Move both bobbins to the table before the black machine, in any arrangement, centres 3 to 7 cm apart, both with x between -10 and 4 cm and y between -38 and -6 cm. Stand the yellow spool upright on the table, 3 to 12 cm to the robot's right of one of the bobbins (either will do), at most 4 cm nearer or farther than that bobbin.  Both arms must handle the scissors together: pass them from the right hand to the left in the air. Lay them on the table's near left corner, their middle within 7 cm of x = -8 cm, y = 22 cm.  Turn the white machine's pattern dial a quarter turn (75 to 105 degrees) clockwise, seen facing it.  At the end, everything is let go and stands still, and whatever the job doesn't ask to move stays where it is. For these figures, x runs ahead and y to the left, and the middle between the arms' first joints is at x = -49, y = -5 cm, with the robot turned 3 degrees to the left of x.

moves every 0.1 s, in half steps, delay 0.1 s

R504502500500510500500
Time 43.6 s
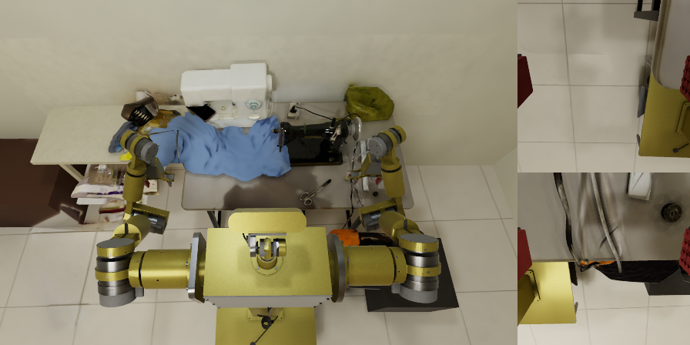C562 R613806396499600498600501498085e624776352 L396805395500600500600500504085e386776350

R509502504504518502500 L499504497
R522506505506536501495 L499504497
R531510505507554499495
R536514503507562499493
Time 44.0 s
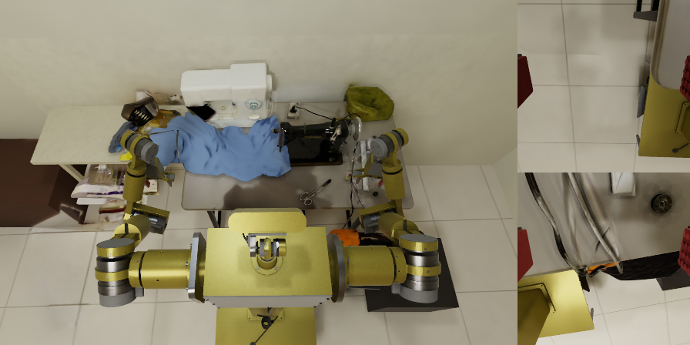C562 R617808396500600500597500475083e624778350 L396805395500600500600500504085e386776350

R538514503508566497500e502516481
R538514503506566496495e498514484
R540514502506564496500
R542514503505566493494
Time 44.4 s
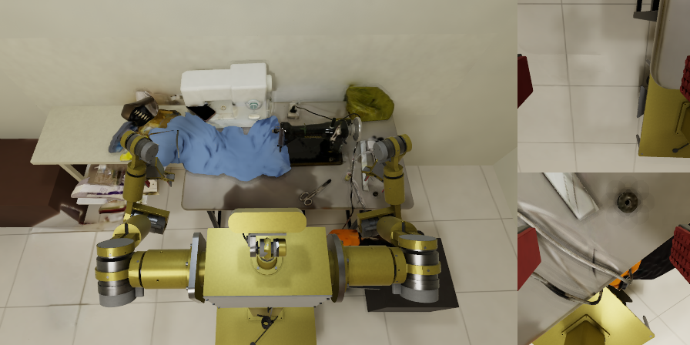C562 R626811396505600504571499430076e622782346 L396805395500600500600500504085e386776350

R538514503504566495500
R535512504504562495495
R533512504502556494500
R524508504502540496500
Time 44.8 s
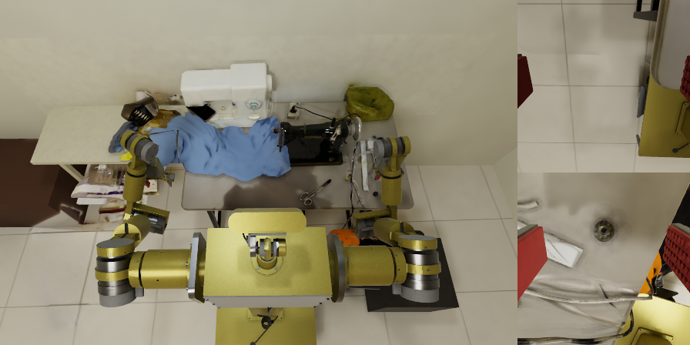C562 R634815396512599502528499404070e619783345 L396805395500600500600500504085e386776350

R514504504501524498500e478498506
R506500502502510501500e482498505
R498498504
R500498504
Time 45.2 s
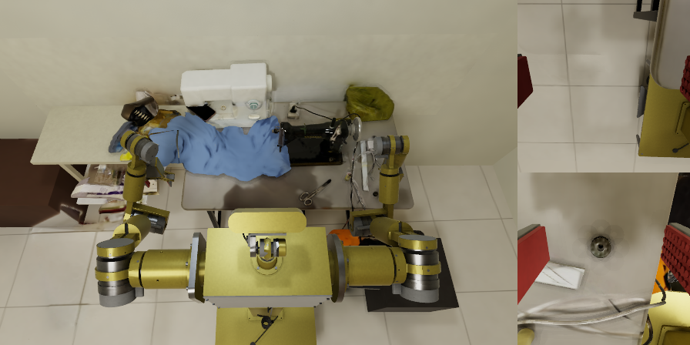C562 R637816395514599500512498401069e615783345 L396805395500600500600500504085e386776350

R500498504
R500498504
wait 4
R493516501499500506488
R485532500497500512488
R482548496497500516478
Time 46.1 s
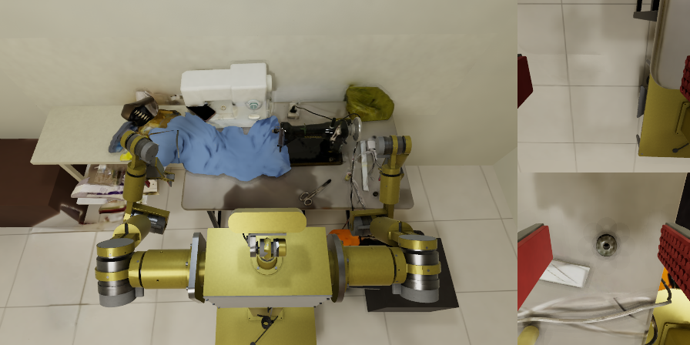C562 R636818396511599501512499401060e615784344 L396805395500600500600500504085e386776350

R479562498498500521488
R489552495497500512493
R497538497
R498520499
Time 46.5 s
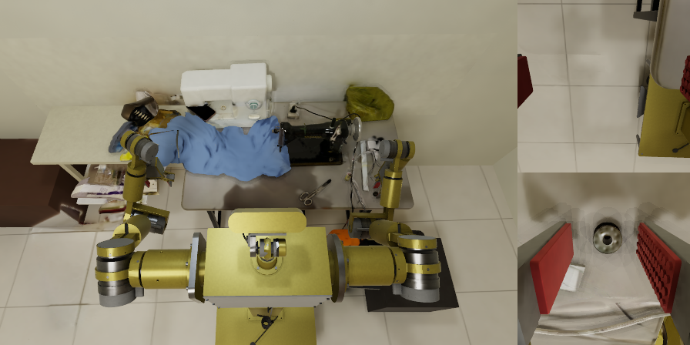C562 R633829396500600499513499401041e614786341 L396805395500600500600500504085e386776350

R501506498
hold
hold
hold
R498500499500500500469
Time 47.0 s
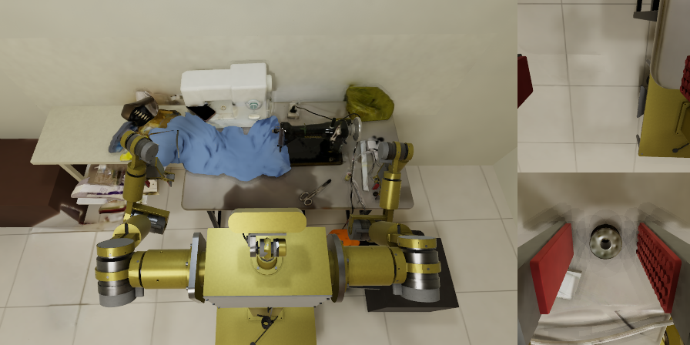C562 R633831396500600499513499401041e614787339 L396805395500600500600500504085e386776350

R500500500500500500469
R500500500500500500478
R500500500500500500492
R500500500500500500492
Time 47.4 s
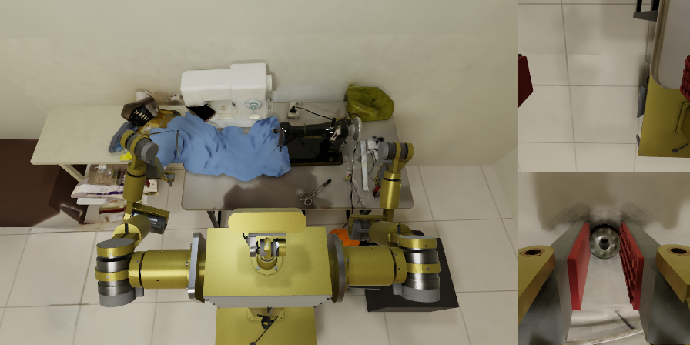C562 R632831396500600499513499401019e614787339 L396805395500600500600500504085e386776350

R500498500500500500492
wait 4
R500484500
R498466499
R465448505500494500490
R433436508500490500490
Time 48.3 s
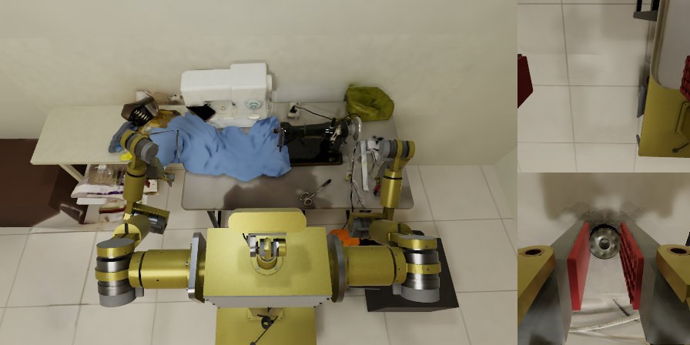C562 R631826395500600498514498401019e613785342 L396805395500600500600500504085e386776350

R410432511502486501490
R395434511502482501490
R386448511502480501490
R380462509502480501490
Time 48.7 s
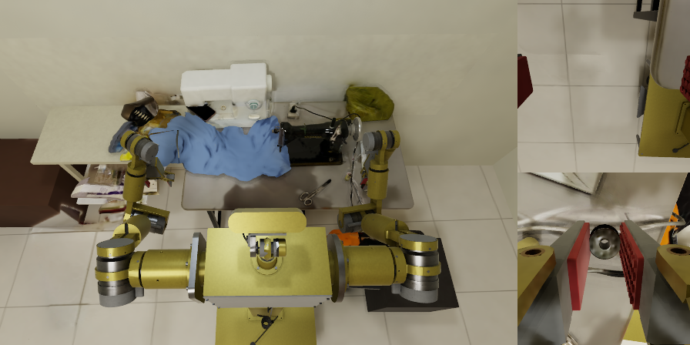C562 R611812397500600499525499403019e602780349 L396805395500600500600500504085e386776350

R376484509500478500490
R373502510500476500490
R375518507500478500490e466500492
R378530506500480500490e479504493
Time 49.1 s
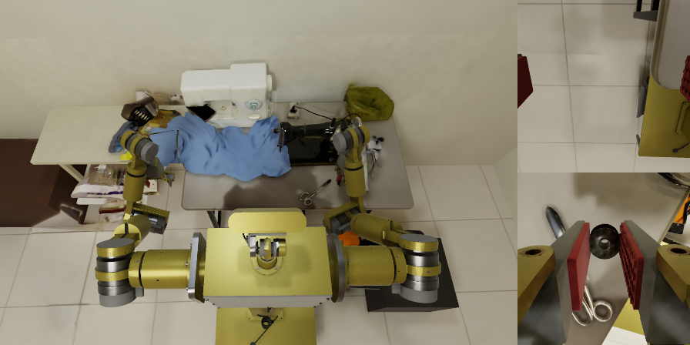C562 R584809399500600499540499408019e588777351 L396805395500600500600500504085e386776350

R385534504501478498490
R382532505500478500490
R379532506498480499490e475486507
R380532505498480499490e493478521
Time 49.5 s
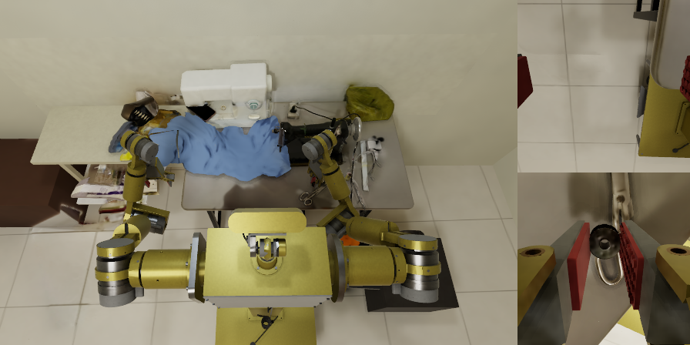C562 R561816401501600500552500415019e582777349 L396805395500600500600500504085e386776350

R393530506500480500490
R395530506500480500490
R426530505501486498490e502470529
R461532505501492498490e508482521
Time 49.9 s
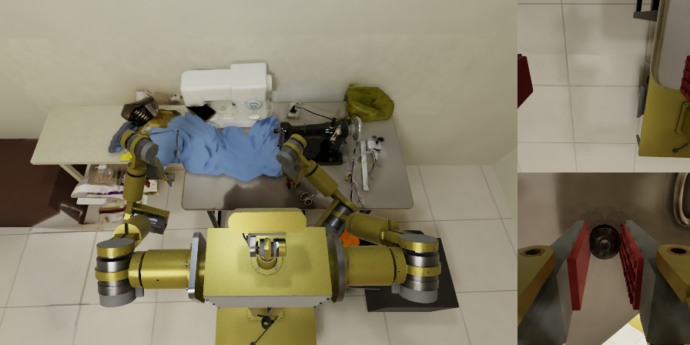C562 R533824402500600500565500424019e579771354 L396805395500600500600500504085e386776350

R486534503
R500532500
R500518500e518498510
R500504500e514492513
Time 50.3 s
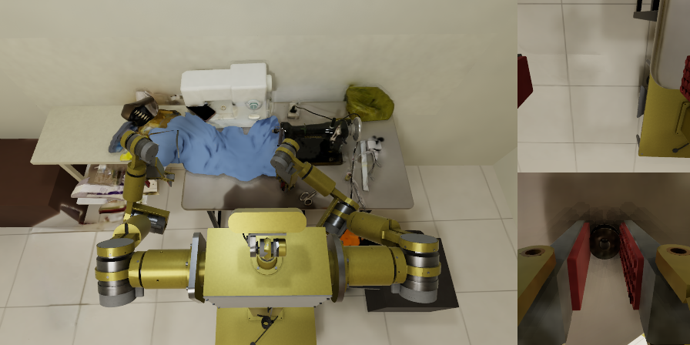C562 R529830403500600500567500426019e580770356 L396805395500600500600500504085e386776350

R506498502501500498520
R502498501500500500520
R500500500500500500516
hold
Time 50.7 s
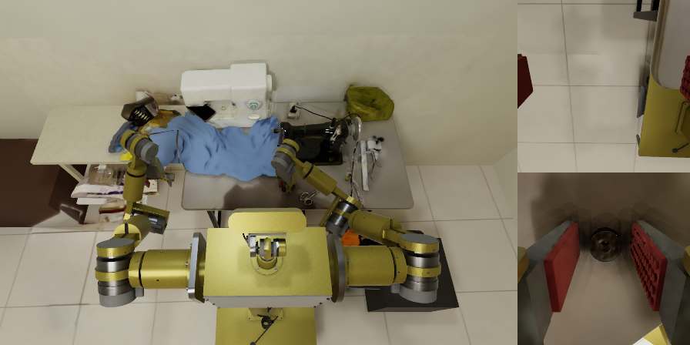C562 R530831403500600500567500426035e582769357 L396805395500600500600500504085e386776350

hold
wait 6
R500482500
R500464500
R523460517507490494500e526474531
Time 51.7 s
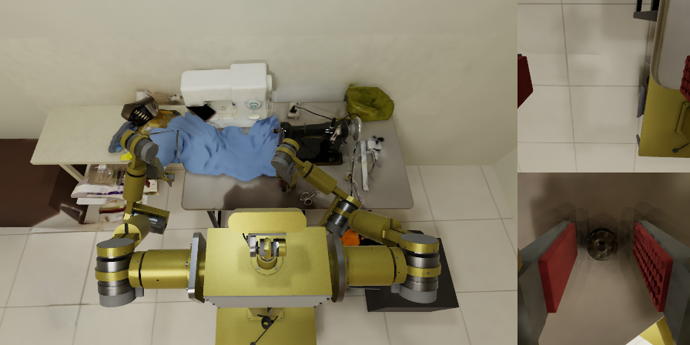C562 R530828403501600500567499426036e583768358 L396805395500600500600500504085e386776350

R546462531512482488500e544470539
R582472551521470481511
R603478564529460478511
R610482568531460479514
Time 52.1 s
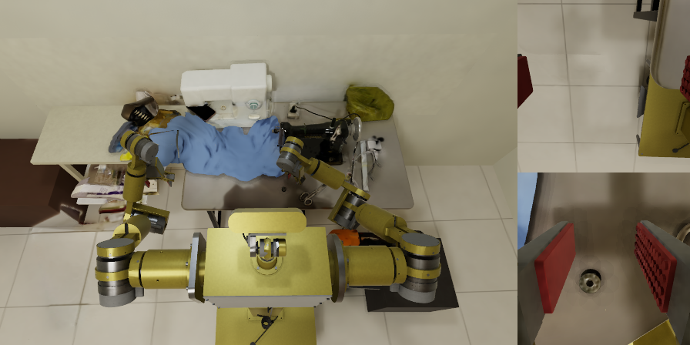C562 R542820411509599513580500440041e593765363 L396805395500600500600500504085e386776350

R610482568532458481509
R613482567536458483512e610536472
R614482565537460486509e618544453
R604486556533462490512
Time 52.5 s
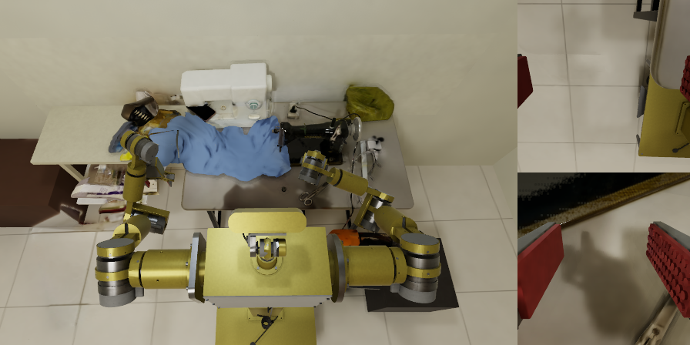C562 R565816426513589543595500470055e616769361 L396805395500600500600500504085e386776350

R604484556532464492509
R581492540522476494508e595524432
R554496521514486497505e544536439
R520500509506494501500
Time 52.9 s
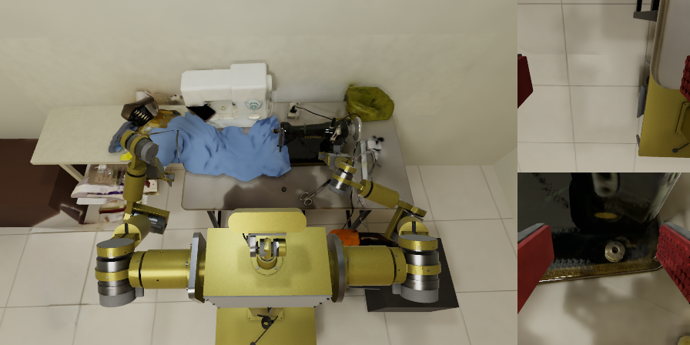C562 R583812437506578562600499492064e640773350 L396805395500600500600500504085e386776350

R509504500
hold
hold
R500518500497498501492
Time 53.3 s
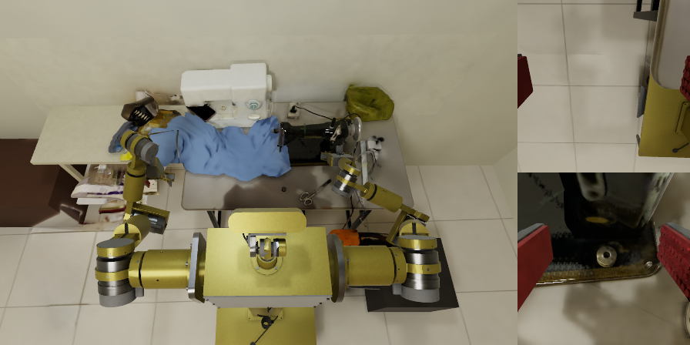C562 R586813438504577564600499495065e643775346 L396805395500600500600500504085e386776350

R503536499497494501492
R506554502496494500479e501526468
R508566506494494499485e493530466
R502552512496496500492
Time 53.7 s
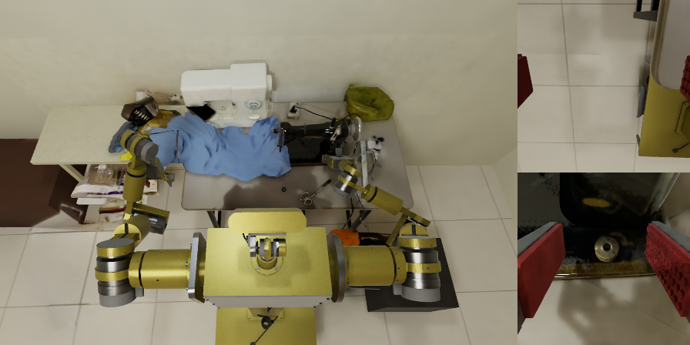C562 R586820438501578562600499499051e643777343 L396805395500600500600500504085e386776350

R503534519
R502516512
Re494508493
Re494508493
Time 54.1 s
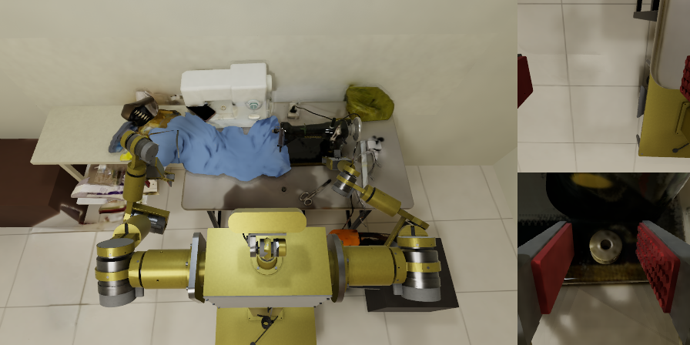C562 R586828441500579561600499500040e643779341 L396805395500600500600500504085e386776350

hold
hold
hold
R502498501500500500470
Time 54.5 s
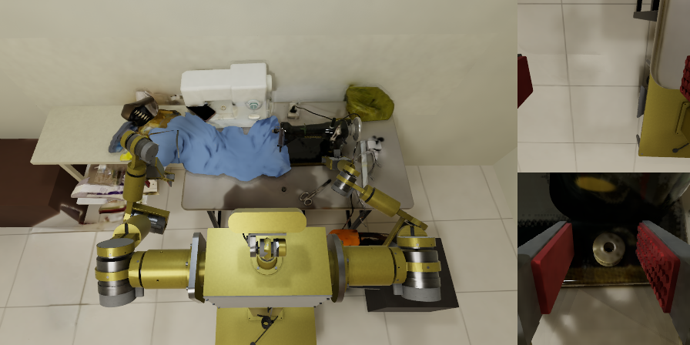C562 R586828441500579561600500501040e642780341 L396805395500600500600500504085e386776350

R500498500500500500470
R500500500500500500479
R500500500500500500492
R500500500500500500492
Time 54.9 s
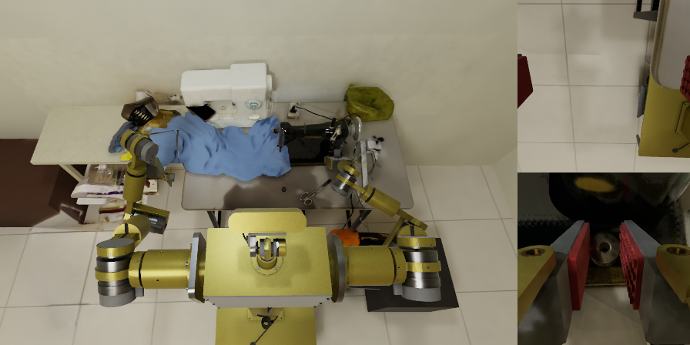C562 R586828441500579561600500501019e642780341 L396805395500600500600500504085e386776350

R500500500500500500492
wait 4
R500486489
R500470480
R468472469502510501490
R439478460502520501490e402542505
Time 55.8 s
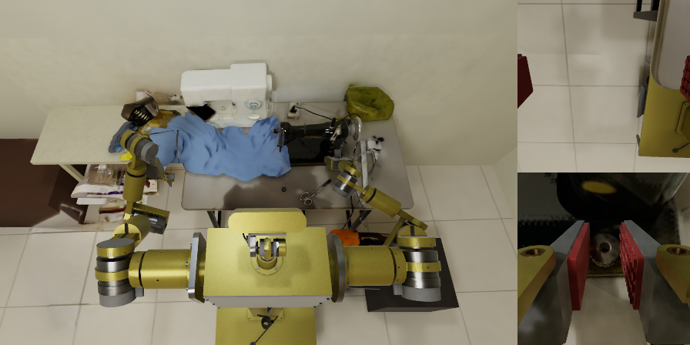C562 R586824439500579561600500500019e642780341 L396805395500600500600500504085e386776350

R403490453499528502490e348550504
R378500449499536502490
R368500447501534503490
R369498450501534503490e321500481
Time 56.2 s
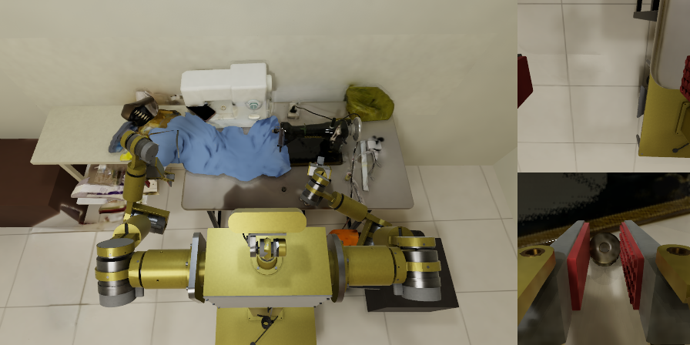C562 R566822427517579559597499474019e609787342 L396805395500600500600500504085e386776350

R376500448500534500490e326484474
R377500446499534502490
R411508464499524502490
R442516477500514500490
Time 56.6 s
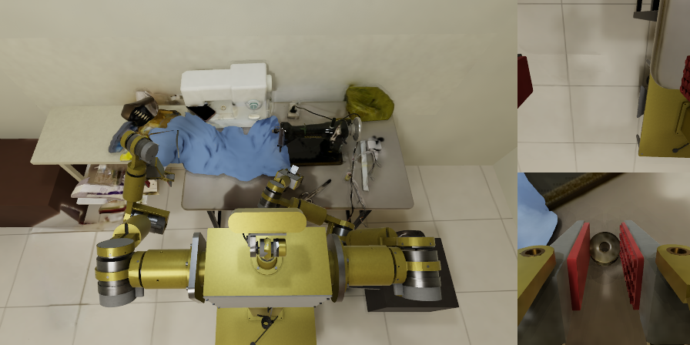C562 R541823416531579553586500450019e577783340 L396805395500600500600500504085e386776350

R477524492501506498490
R493528501
R498518499
R501504498
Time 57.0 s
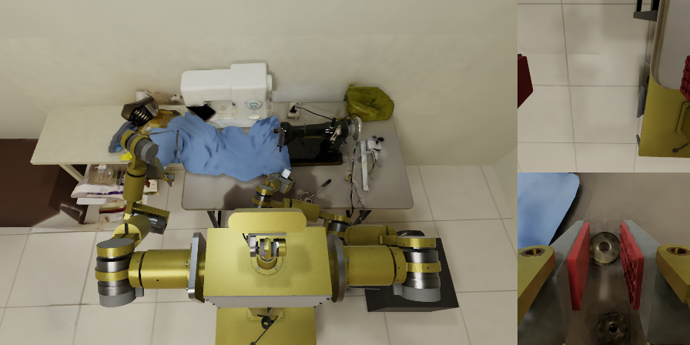C562 R535827415532579552584501446019e574779343 L396805395500600500600500504085e386776350

R500500500501500498520
R500500500501500498520
R498500499500502500516
hold
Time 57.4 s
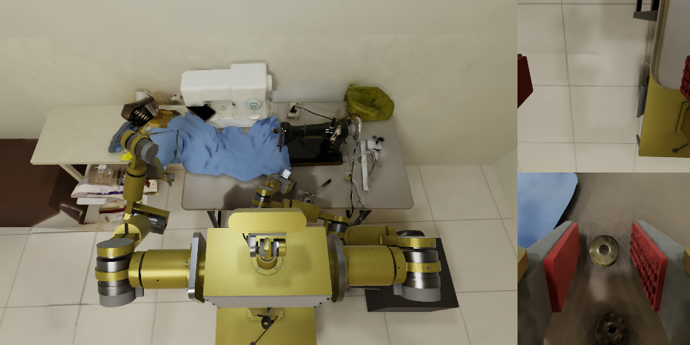C562 R535828414533579552584501446035e574780343 L396805395500600500600500504085e386776350

hold
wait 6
R500482500
R500462500
R519450495494506504506
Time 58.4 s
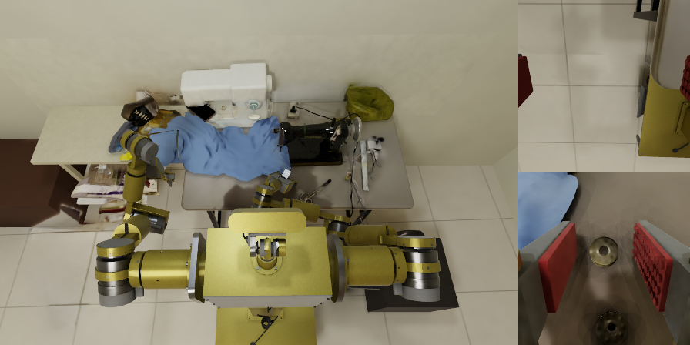C562 R536826414532579552584501446036e575779344 L396805395500600500600500504085e386776350

R540444489488512508506
R575456478479522517518
R608470468472530525516
R614476469473532527523
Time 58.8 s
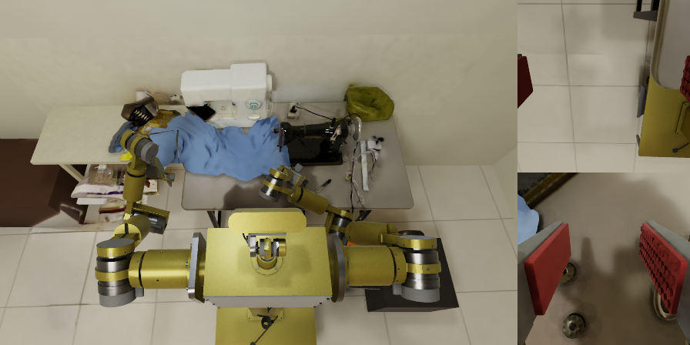C562 R549816410530588537576501435048e578777347 L396805395500600500600500504085e386776350

R609476471475532528515
R576484481482522521514e558494527
R546490490490514513507e555492528
R528492497497506503505
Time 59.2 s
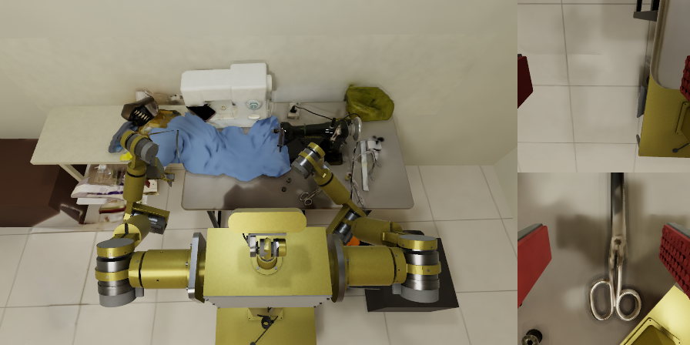C562 R567812404520597517563501422067e588778350 L396805395500600500600500504085e386776350

R506498501
hold
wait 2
R501514498495498507494
R503530499491498511494
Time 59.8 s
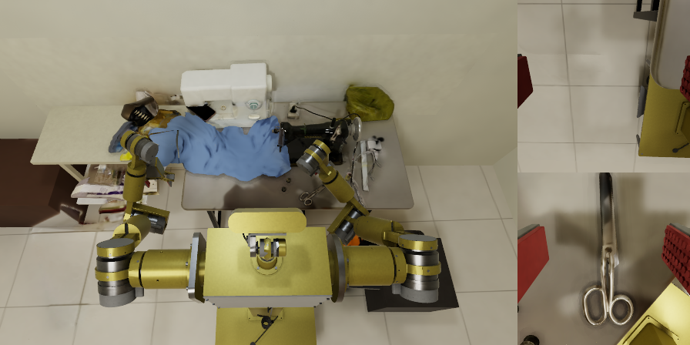C562 R570812404518597514561500421069e592778352 L396805395500600500600500504085e386776350

R506554496483496519476
R507574494477494527481e566514494
R508564497485498520485e563510497
R511546500492498508500
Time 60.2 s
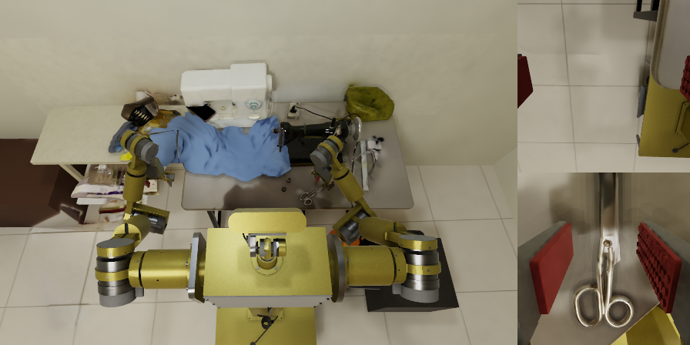C562 R570823403503600503564500423041e599780350 L396805395500600500600500504085e386776350

R503536499
R503528499
R501516498
R501504498e512498503
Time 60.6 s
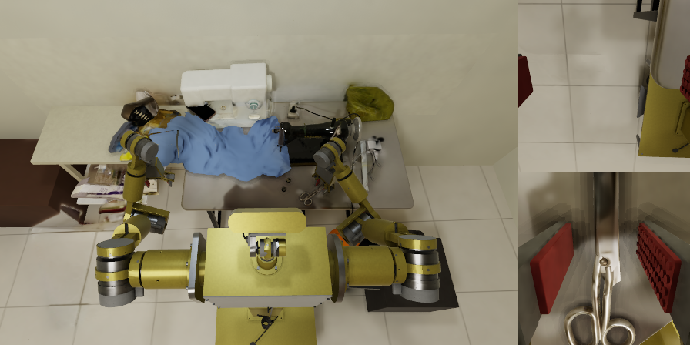C562 R571831403499600500564500424041e603782348 L396805395500600500600500504085e386776350

Re512498503
hold
hold
hold
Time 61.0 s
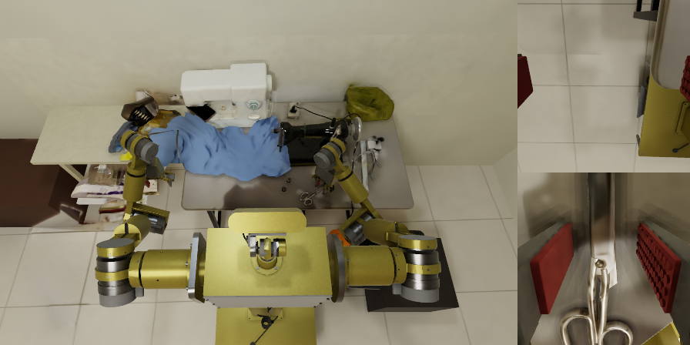C562 R571832403500600499564500424041e605782348 L396805395500600500600500504085e386776350

R500500500500500500460
R500500500500500500460
R500500500500500500471
R500500500500502500485
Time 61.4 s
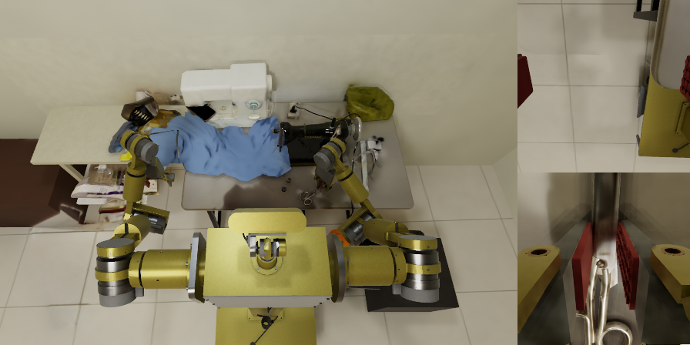C562 R571832403499600499565500424016e605782349 L396805395500600500600500504085e386776350

R500500500500502500485
R500500500500500500485
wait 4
R500484500 L516498503500494500500
R500466500 L535494504498486499500
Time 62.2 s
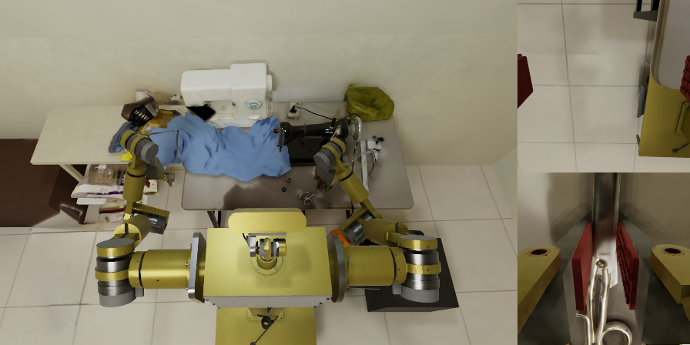C562 R571831403500600499564500423016e604782349 L397805395500600500600500505085e388776351

R471456501499512502490 L573488508497474497495
R445450502498524504490 L606484511497464497495
R410452500497534507490e445466526 L623482514497462497494
R385458498496546509490e436464522 L629482515497458497500e589480521
